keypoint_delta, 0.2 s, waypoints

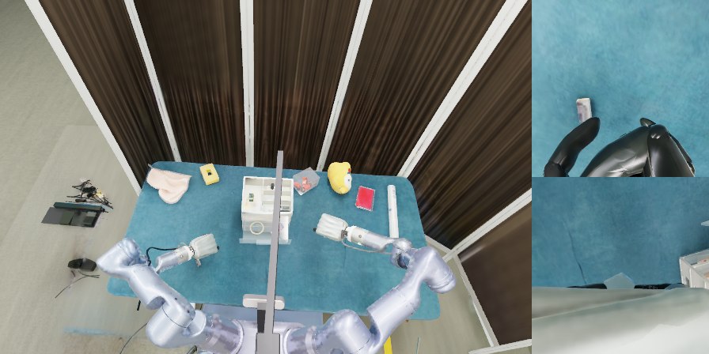R 260 1126 523, 4 99 12, -94 -1 35, 22, tips -5 98 108, -20 120 136, -23 80 86, -37 79 75, -49 78 59. L -227 1287 515, -3 100 -1, 93 3 38, 36, tips 25 91 113, 45 123 134, 40 80 83, 47 80 63, 64 78 56. Camera 1352, 2 82 57, 100 -2 0

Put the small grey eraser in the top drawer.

R467505511484499506513499491t500500500i500500500l500500500 L482513483497499499505499502
